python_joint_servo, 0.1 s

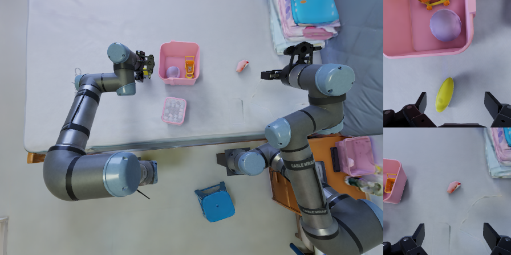R joints -72 -55 -111 -78 81 15, 379 -400 425, 47 -2 -88, 0 -100 2, 88. L joints -90 -96 -112 -47 83 100, 554 172 175, 25 -12 -96, -95 17 -27, 88. Camera 90 -6 1091, 13 -5 -99, -9 -100 4
right.servo_j([-1.250, -0.951, -1.939, -1.359, 1.405, 0.270])
right.gripper.move(0.088)
left.servo_j([-1.575, -1.676, -1.962, -0.816, 1.445, 1.742])
left.gripper.move(0.088)

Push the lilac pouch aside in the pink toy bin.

left.servo_j([-1.678, -1.578, -2.047, -0.815, 1.488, 1.408])
